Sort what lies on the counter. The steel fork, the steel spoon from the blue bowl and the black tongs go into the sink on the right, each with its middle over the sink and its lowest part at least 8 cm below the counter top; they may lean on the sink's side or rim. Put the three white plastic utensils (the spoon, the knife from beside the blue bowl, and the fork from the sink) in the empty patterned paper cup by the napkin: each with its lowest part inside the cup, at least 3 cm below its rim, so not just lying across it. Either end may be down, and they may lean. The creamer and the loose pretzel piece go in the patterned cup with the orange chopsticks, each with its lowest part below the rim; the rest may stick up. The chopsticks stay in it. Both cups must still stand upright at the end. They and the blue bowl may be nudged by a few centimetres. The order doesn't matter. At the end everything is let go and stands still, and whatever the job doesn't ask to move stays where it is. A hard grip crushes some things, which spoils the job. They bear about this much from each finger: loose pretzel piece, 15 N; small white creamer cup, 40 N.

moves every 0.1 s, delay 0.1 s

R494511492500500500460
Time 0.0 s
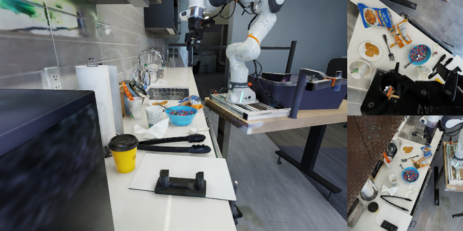C520 R527506532493598481546486412089e646434581

R489521484500500500460
R484531476500500500460
R481536471500500499460
R480538469500501499464
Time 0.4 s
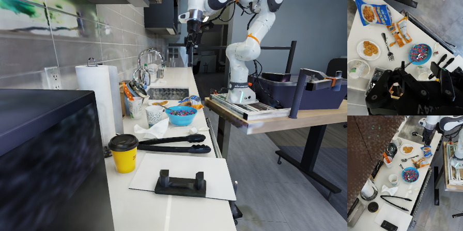C520 R525512528492598481547486413061e643432580

R479537469500501499474
R478536469499503499484
R478536469499505499494
R478536469499510500500
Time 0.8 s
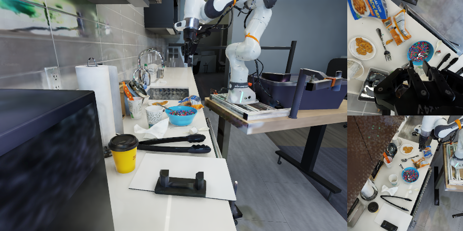C520 R520523520493598481546487412030e632428576

R478535468499515500500
R478535468499519500500
R479535468499522499500
R478534468499524499500
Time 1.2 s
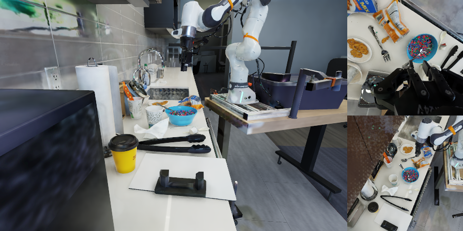C520 R514533512490598482534487407030e622425570

R476534469499525499500
R474533469500526499500
R472533470500527499500
R472535472501527500500
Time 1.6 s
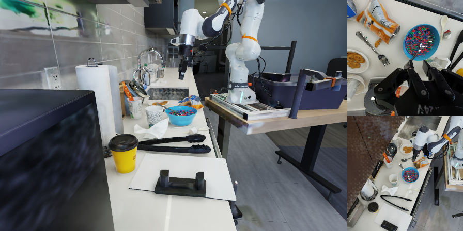C520 R510543503486598484510485402030e611425563

R472536472501527500500
R474538474503527499500
R475539476506526497500
R477538479507524496500
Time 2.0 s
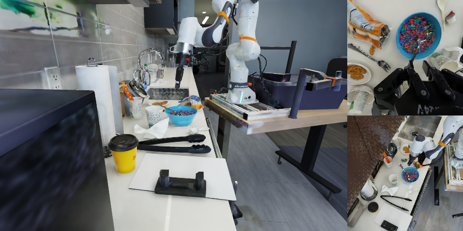C520 R505554496483598491483488402030e598426556

R479536482508521496500
R483531486508518495500
R487521490506512496500
R490516493505510497500
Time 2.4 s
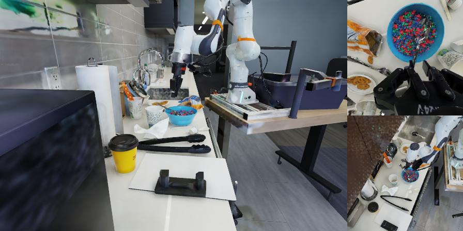C520 R501564491486599499463494407030e585431550

R491513497504508498500
R493512500504507499500
R494511501504506499500
R495510501504506499500
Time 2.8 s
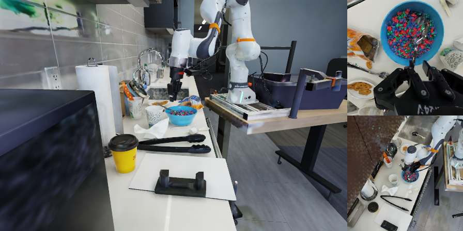C520 R500568489488599502457496410030e580433548

R495509501504505499500
R495509501504505499500
R494508501504505499500
R495506502503503500500
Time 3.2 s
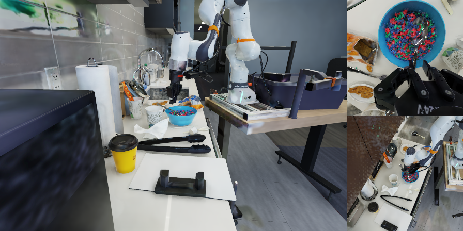C520 R500572489489599503452498412030e577435547

R495503502503502500500
R495501503503501500500
R495499502
R495499502
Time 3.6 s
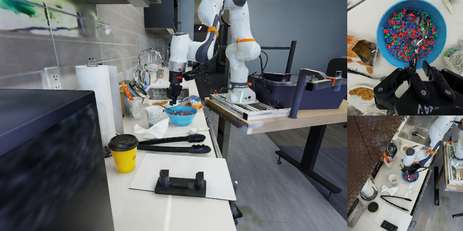C520 R500573489490599504451498413030e576435546

R496499502
R497499502
R498500501
hold
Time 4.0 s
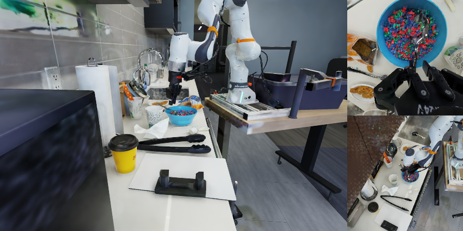C520 R499573489490599506450500413030e576436545

hold
hold
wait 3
R500508500500502500500
R500516500
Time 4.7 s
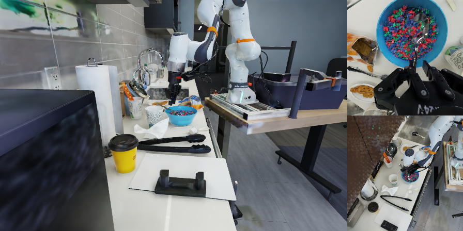C520 R498573489490599506450500414030e575436545

R500518500500503500500
R499519499
R497517497
R496515495
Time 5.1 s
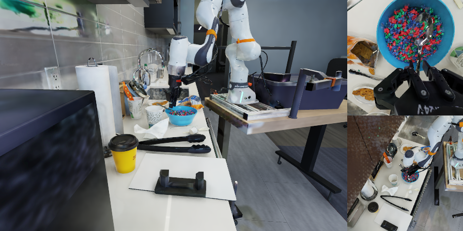C520 R499578491491599509448503415030e573438544

R496514495497500502500
R497512495497500502500
R497510495497500502500
R497508495497499501500
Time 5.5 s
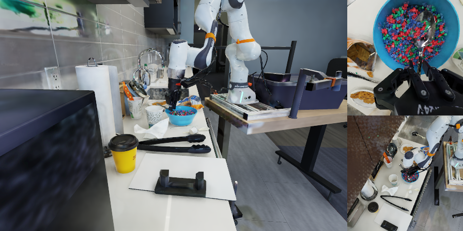C520 R499582491491599509447503415030e571439543

R497506495497499501500
R497505495497499501500
R497505496497499502500
R497505496497499502500
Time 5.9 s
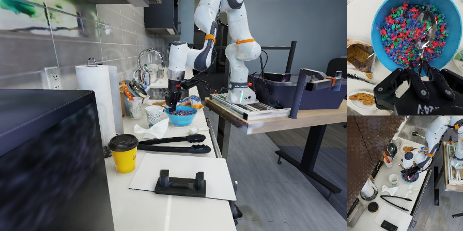C520 R499583491491599509447503415030e570440542

R498504496
R498503496
R498502496
R498501496
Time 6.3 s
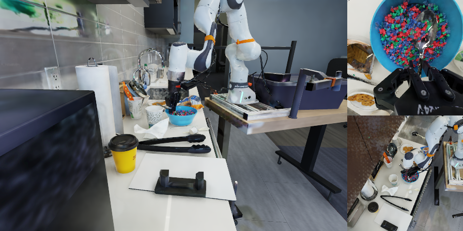C520 R499584491491599509448503415030e570441542

R498501496
R499501497
R501501499
R502501500
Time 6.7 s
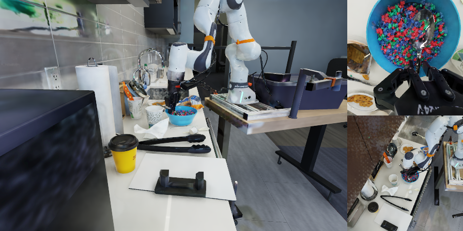C520 R498584489490599507448500415030e569441542

R502500501
R502500501
hold
hold
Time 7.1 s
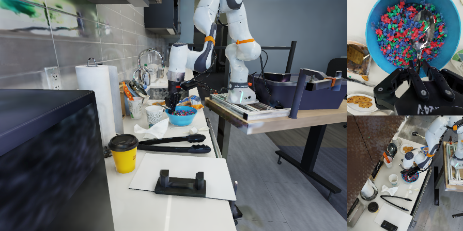C520 R498585489490599506448500415030e569441542

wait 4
R500499501500500500470
R500500501500500500470
R500500501500500500473
R501500500500500500483
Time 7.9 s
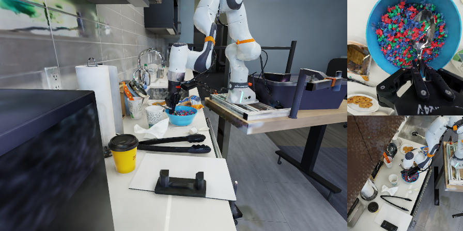C520 R498585489490599506448500415014e569441542

R501500500500500500490
R501500500500500500491
R501499500500500500491
R500498500
R499478505500500499491
R498459510499500498491
R496456524498500496491
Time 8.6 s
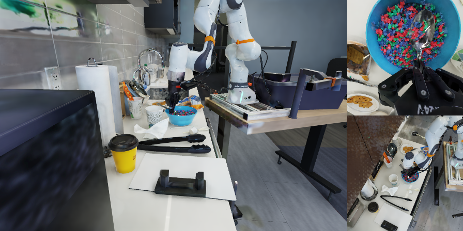C520 R498584489489599506448499415010e570440542

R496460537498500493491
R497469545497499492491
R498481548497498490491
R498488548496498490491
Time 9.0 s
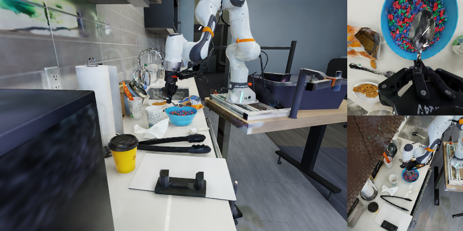C520 R494573499492600504447499416009e575435548

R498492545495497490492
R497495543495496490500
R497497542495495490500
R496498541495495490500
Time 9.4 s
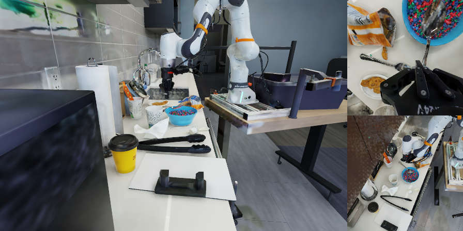C520 R491572515499600500448500415000e576434553

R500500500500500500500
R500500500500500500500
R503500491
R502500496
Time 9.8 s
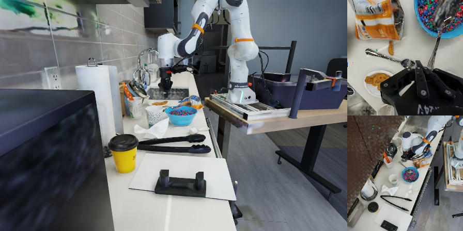C520 R490572520501600500448500414000e575434555

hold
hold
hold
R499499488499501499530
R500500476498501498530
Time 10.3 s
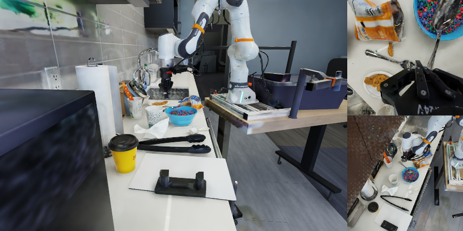C520 R490572520501600500449500414002e575434555

R500500464498502497527
R500501455497502496518
R500509455497503495509
R500517461498503494500
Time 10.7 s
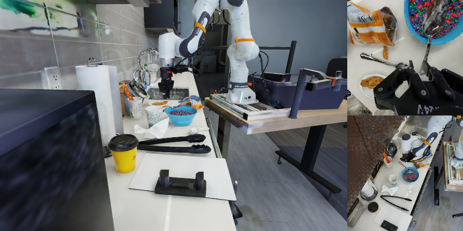C520 R491571514500600499448499415030e576434554

R499519471498502494500
R498522480499502495500
R497521487499502496500
R497520489499501497500
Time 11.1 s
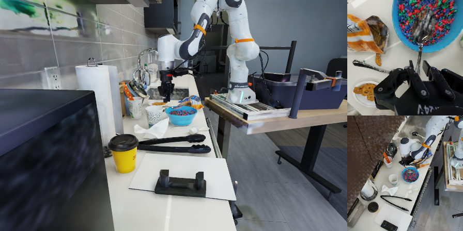C520 R491575506502600498447500415031e572437551

R496518490498501497500
R495517491
R495515491
R495513491
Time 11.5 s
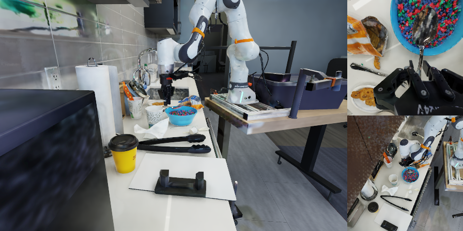C520 R492579505504600498447501415031e569438550

R495511492
R494510492
R494509492
R494509492
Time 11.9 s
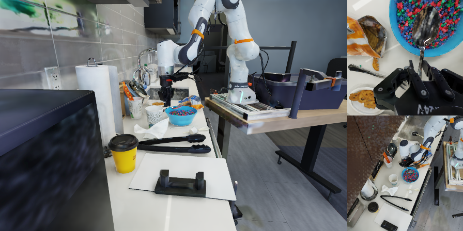C520 R492581505504600498447501416031e568439550

R495510493
R495509493
R495508493
R495506493
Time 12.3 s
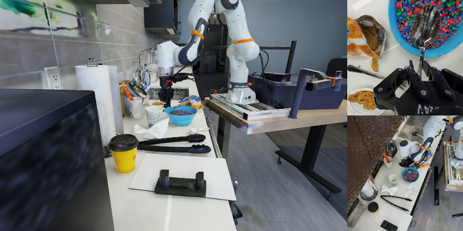C520 R492582505505600498446500416031e567440549

R495505493
R495505494
R497504495
R499502496
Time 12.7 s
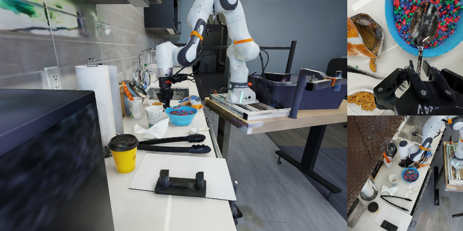C520 R491583504505600497446500416031e566441549

R501500497
R501499499
R502498500
R502498501
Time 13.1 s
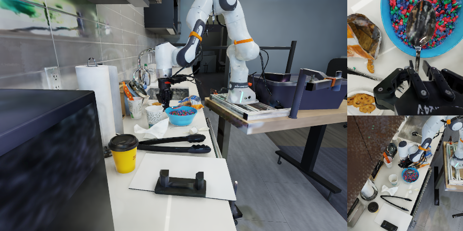C520 R490584503505600496445500416031e564442548

R502498501
R502498501
R502498501
R502498501
R502498501
R502498502
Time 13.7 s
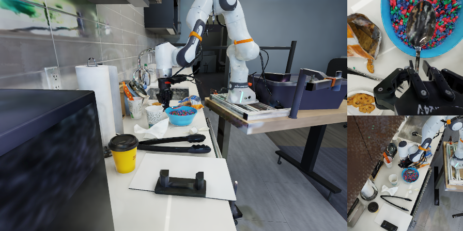C520 R490584503505600496446500416031e564442548

R502499502501500500470
R502499502501500500470
R502499502501500500473
R502499502501500500482
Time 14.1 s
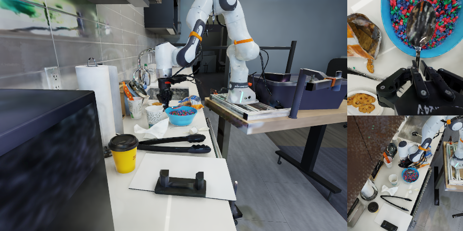C520 R490584503505600496446500416014e564442548

R502499502501500500490
R501499502501500500491
R501484502501500500491
R501470502
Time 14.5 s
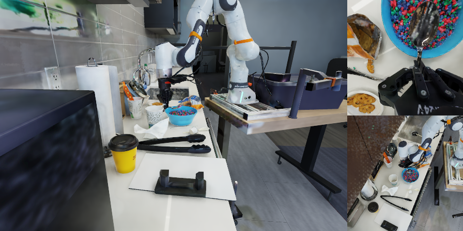C520 R490584503506600496446500416010e565441549

R498463511500499501491
R495461520
R495474533499497500491
R496487544499496500491
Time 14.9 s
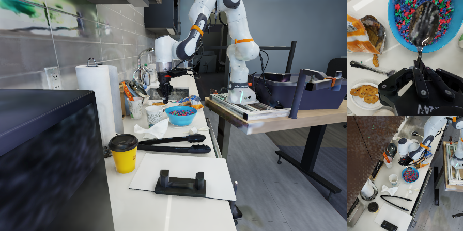C520 R490575505505600497447501415010e570438551

R497500550499495500491
R498507551499495500491
R498509549499494500491
R497509546498494501491
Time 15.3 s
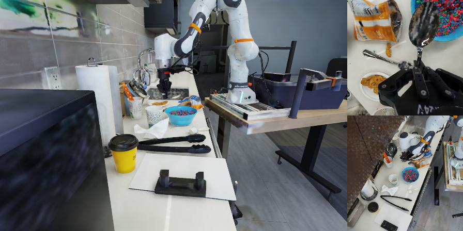C520 R489573518506600498451502413010e572435554

R496509545498493502491
R495510544498493503491
R494510545498493503491
R494511545498493503491
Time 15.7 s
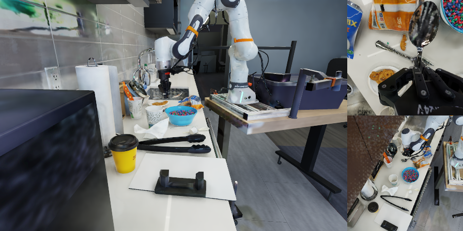C520 R489576533508600499457503410010e572435558

R494511545498493503491
R494511545498493503491
R493512545498492503491
R493513545498492503491
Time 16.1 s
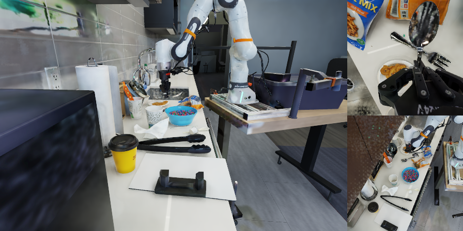C520 R490579549508600499464502407010e572435562

R492514545498492503491
R491515546498493503491
R491516546499493503491
R490517546499493503491
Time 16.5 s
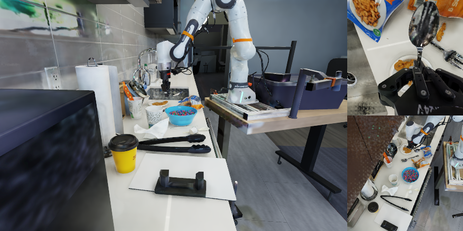C520 R490581563508600499471501404010e571435566

R490518546499492503491
R490518547499492503491
R489518548499492503491
R488517549499493503491
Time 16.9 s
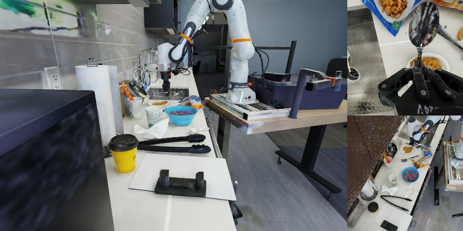C520 R490583576508600499479501402010e569436570

R487516549499493503491
R485516549500493504491
R485516550500493505491
R485516550500493505491
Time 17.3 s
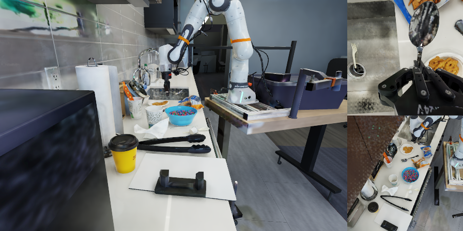C520 R491586590507600499485500401010e568438574

R486517551500494505491
R486518551500494505491
R486522550500495505491
R487526549500496505491
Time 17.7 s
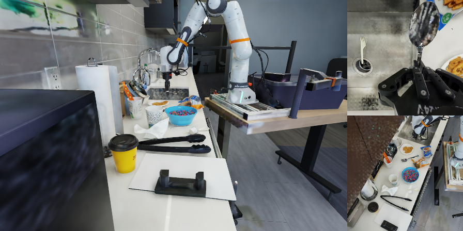C520 R491588604505600500491500400010e566440579

R487533546500497504491
R488539543500498504491
R488546536500499504491
R488552530500499503491
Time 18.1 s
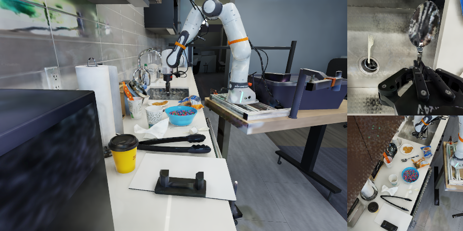C520 R491593615504600500494500400010e563443584

R488556522
R488559515
R488560511500500503491
R489561508500500503491
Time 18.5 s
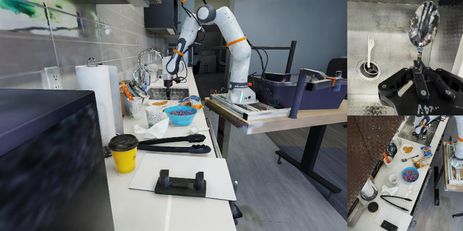C520 R492607621504600499495500400010e555452590

R490561507500500504491
R490558507500500504491
R489546507500500504491
R489541506500500504491
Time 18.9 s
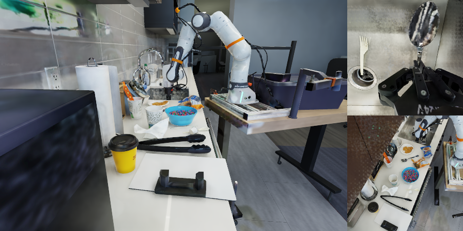C520 R493621621504600499495500400010e549462593

R488536506500500504491
R488534505500500504491
R489531505500501504491
R489528504500501504491
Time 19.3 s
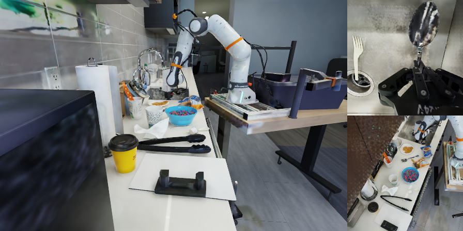C520 R492629622504600500495500400010e545469595

R490526504500501504491
R490523504500500503491
R490522503500500503491
R490519503500500504491
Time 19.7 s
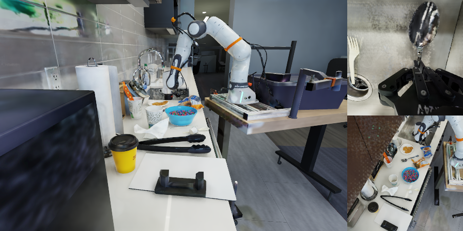C520 R492633622504600500495500400010e544472596

R491519503500500504491
R491519503500500504491
R492519502500500503491
R492517502500500503491
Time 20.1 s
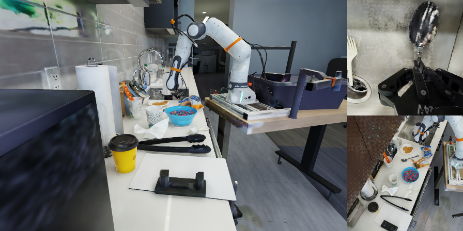C520 R492635622504600500495500400010e543474596

R491514502500500504491
R491512502500500504491
R492511502500500504491
R494510502
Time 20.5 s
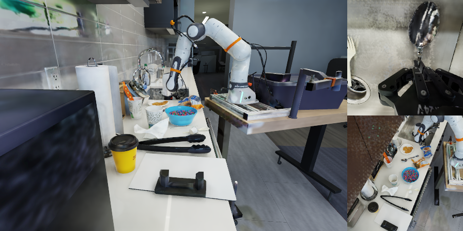C520 R491637622503600500495500400010e542476596

R496508502
R498505502
R500503500
hold
